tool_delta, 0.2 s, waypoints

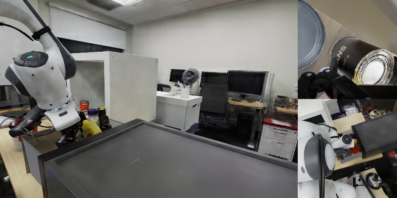R -250 292 506, 8 89 45, 6 -46 89, 82. Camera 350, 1 21 98, 100 -4 0

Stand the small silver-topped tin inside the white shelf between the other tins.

R509494455499499500460
